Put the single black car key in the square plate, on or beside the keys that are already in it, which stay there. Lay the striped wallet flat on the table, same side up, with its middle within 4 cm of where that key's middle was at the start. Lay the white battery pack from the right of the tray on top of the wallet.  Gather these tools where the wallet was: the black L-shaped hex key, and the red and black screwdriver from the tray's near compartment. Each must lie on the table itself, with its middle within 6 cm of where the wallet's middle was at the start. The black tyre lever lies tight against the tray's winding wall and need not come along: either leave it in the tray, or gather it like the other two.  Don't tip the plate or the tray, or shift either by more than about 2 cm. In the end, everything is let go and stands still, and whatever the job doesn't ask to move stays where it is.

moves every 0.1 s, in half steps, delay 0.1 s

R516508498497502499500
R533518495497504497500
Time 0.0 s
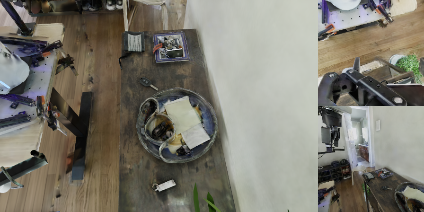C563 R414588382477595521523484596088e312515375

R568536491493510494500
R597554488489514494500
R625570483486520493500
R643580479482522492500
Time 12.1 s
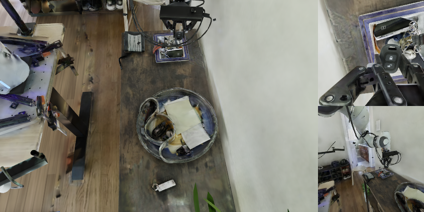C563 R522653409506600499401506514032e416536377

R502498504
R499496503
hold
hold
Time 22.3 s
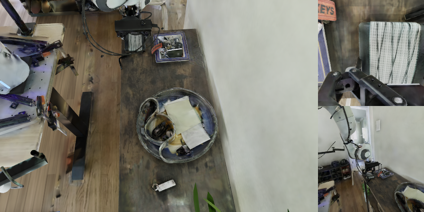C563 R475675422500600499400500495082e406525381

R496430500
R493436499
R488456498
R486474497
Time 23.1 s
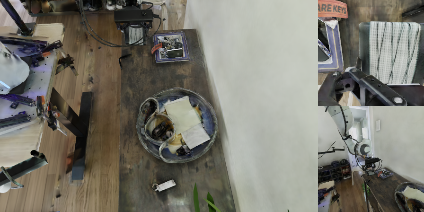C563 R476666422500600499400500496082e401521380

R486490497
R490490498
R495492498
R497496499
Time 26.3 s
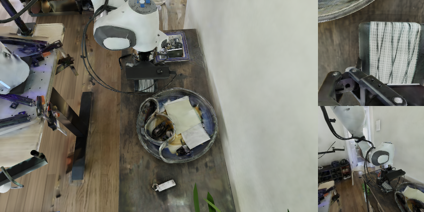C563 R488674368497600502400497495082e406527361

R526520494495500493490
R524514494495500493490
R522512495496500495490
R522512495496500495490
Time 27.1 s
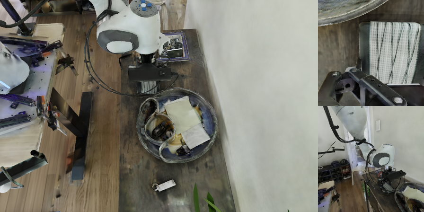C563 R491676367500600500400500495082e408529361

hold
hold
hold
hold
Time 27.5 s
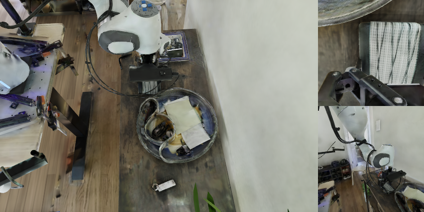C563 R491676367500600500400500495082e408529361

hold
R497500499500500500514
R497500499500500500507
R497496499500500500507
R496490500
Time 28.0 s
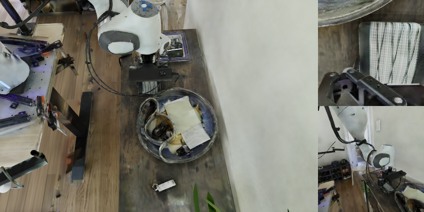C563 R491676367500600500400500495088e408529361

R494484500
R491478499
R487468499
R483458501
R480440500
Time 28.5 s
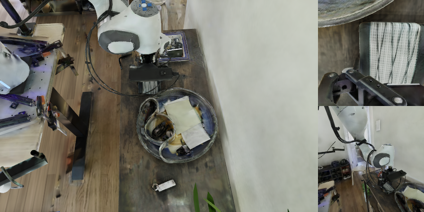C563 R492674367501600500400501495088e407528361

R475426502
R469394504
R466366506502500506500
R467352477502514506500
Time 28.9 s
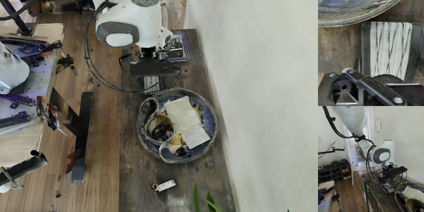C563 R494664367503600499400503496088e402524362

R467348451503528507500
R472376406503548507500
R480406374505566507500
R490440352504572505500
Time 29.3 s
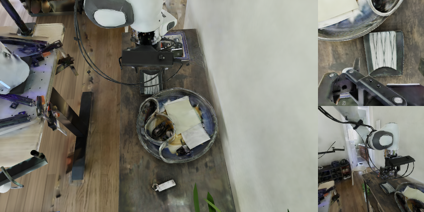C563 R493645354502600497401503516088e393517363

R498466345507572506500
R505480346509576505500
R513488349510578504500
R520492351510582504500
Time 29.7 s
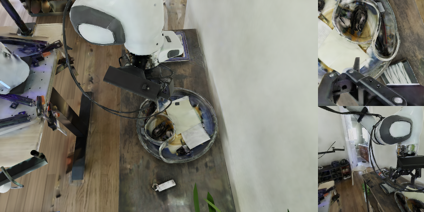C563 R494639326502600496415504553088e392518358

R525494351510582504500
R528494350512582502500
R533494350512582502500
R532496352512580502500
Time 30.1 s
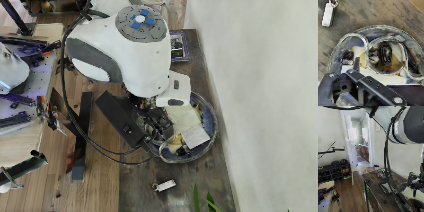C563 R496638300501600495445505583088e397524351

R533496356512578502500
R534498378512568502500
R535498397512560502500
R531500429511544500500
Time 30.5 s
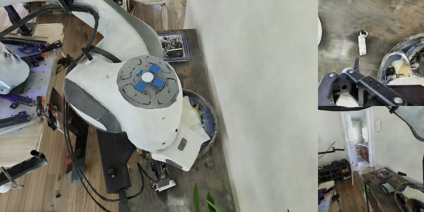C563 R499636275500600495482505598088e403533343

R528500452511534500500
R520500481513520499500
R514500498513512499500
R510498509511506500500
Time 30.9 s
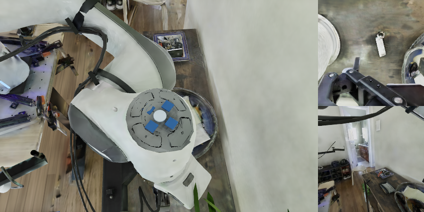C563 R501637269500600495493505600088e406538339

R505498513511504500500
R502498516511502500500
R501498517512502502500
R501498513509500501500
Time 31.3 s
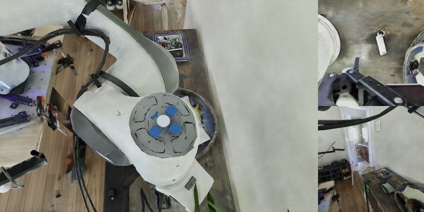C563 R501636270499600498494502600088e407539339

R503498507506500500500
hold
hold
hold
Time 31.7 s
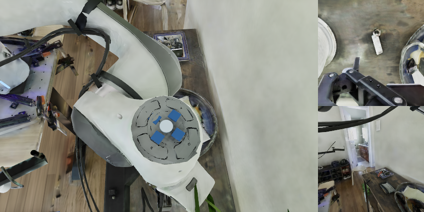C563 R502636271500600500495500600088e407540339

hold
hold
hold
hold
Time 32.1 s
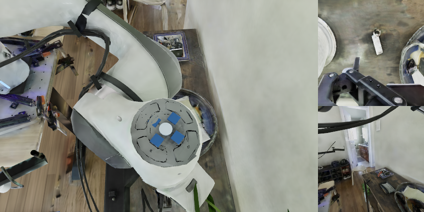C563 R502636271500600500494500600088e407540338

hold
hold
hold
R501516497500494500460
R503532497500488500460
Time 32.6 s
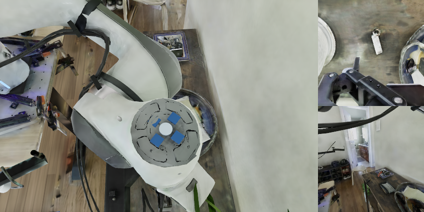C563 R502637271500600500493500600086e408541338

R508570494500476500460
R518602490498466501460
R524626486497462497469
R528636480495462498478
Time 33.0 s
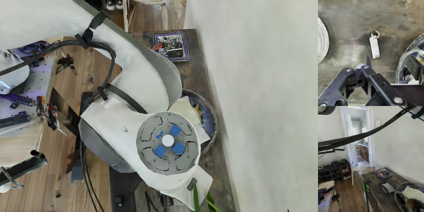C563 R502648272499600503479497598049e409545336

R526624478495470498487
R521606478492478497500
R519580479492486497500
R516558480492492497500
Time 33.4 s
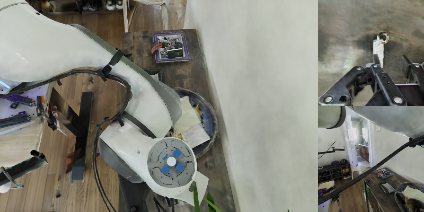C563 R504667271499600504467496594036e413555333

R512542482490494498500
R510532483490496498500
R509522485491496499500
R509512485493498499500
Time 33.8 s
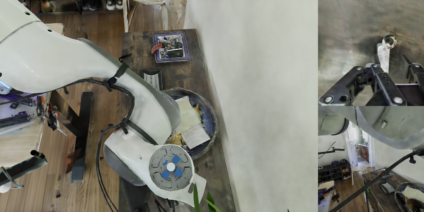C563 R504671271499600504466496594036e414558332

R509506485493498499500
R508504488493498499500
R506504489493498499500
R506506489493498499500
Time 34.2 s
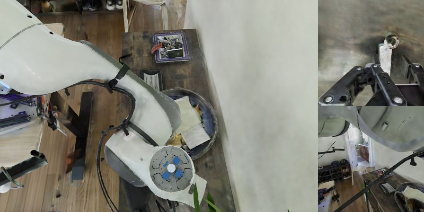C563 R505671270499600503466497594036e414559332

R505506491493498499500
R504506494
R501504497
hold
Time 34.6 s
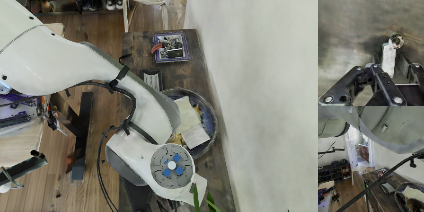C563 R505672269500600500464500593036e415559332

hold
hold
hold
hold
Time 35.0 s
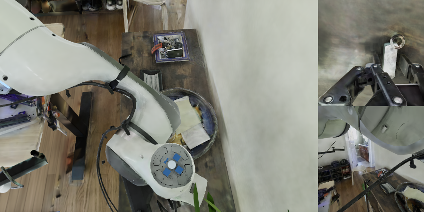C563 R505672269500600500465500594036e415559332

hold
hold
hold
hold
R498498501501500502464
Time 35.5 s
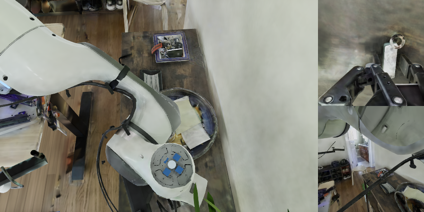C563 R505672269500600500465500594036e415559332

R498498501501500502464
R499496503501500502467
R498496501501500502476
R498482501501500502482
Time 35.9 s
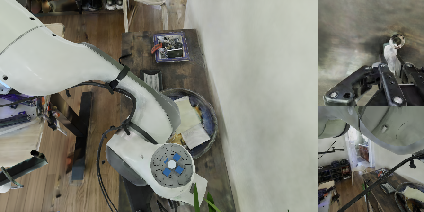C563 R505672269500600500465500594018e415559332

R498466501501500502482
R499432503501500502482
R497402503
R486382540
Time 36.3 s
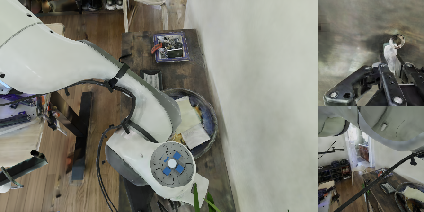C563 R507665268501600499465501594018e413555333

R478376578
R466404631
R453434669502500506490
R445464690502500506490
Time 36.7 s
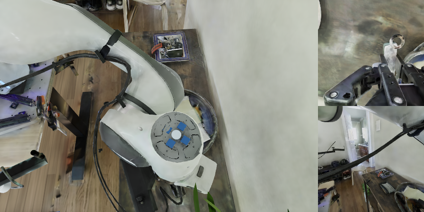C563 R508652281501600500465501594018e411544339

R441482691
R437488687
R436490680
R437486676
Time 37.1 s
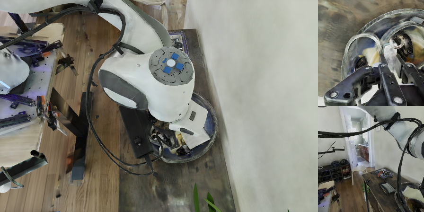C563 R503652314500600501465499594018e405530352

R440484672
R443484669
R446484668
R450488660
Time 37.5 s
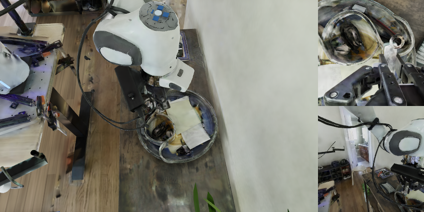C563 R498651338499600501465499594018e401523360

R452490654
R459498630
R465504608
R474510567
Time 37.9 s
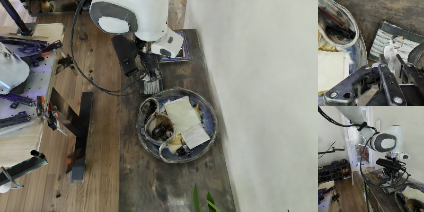C563 R493652363499600501465499593018e398519368

R481516538
R488510512
R492504497
R497498493
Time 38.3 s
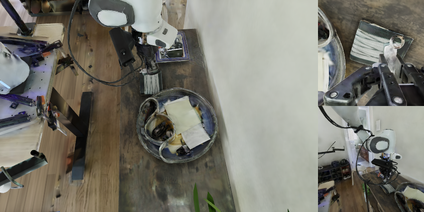C563 R491655368499600500465499594018e397519370

R499496492
R499494492
R499494492
R499494492
R497494493
R498496494
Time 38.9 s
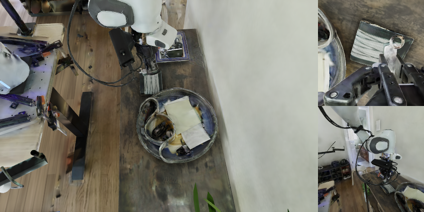C563 R491655368500600500465500594018e397519370

R497496497
hold
hold
hold
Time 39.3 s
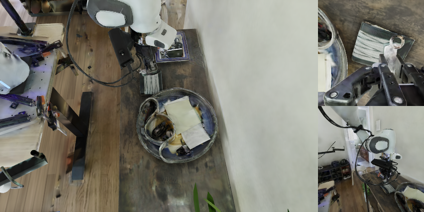C563 R491654367500600500466500594018e396518370

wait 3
R507516501
R513532499
R513546501
R513558501
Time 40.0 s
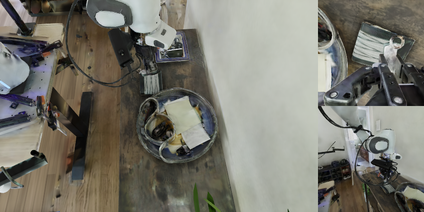C563 R491656367500600500465500594018e398519370

R513556501
R513548501
R513538501
R514530503
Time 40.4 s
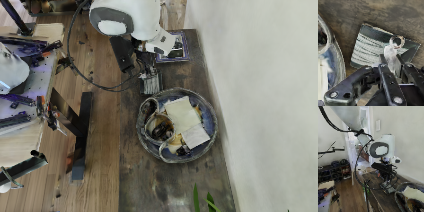C563 R491662367500600500465500594018e400521369

R516522502
R516518502
R516516502
R515514500
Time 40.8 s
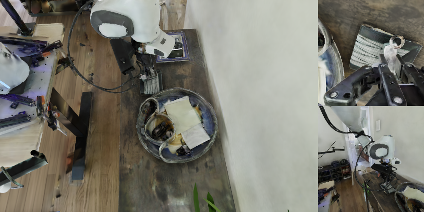C563 R491663367500600500465500594018e401522369

R515514500
R515512500
R513510501
R509506501
R504502500
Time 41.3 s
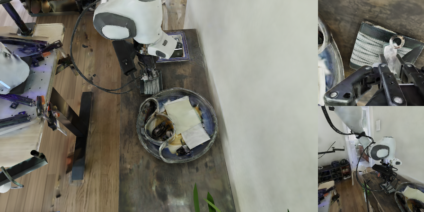C563 R493665367500600500466500594018e403523369

hold
R497496499
R496498500
R496498500
R496498500
R496498500
R496498500
R496498500
R496498500
R496496500501500502514
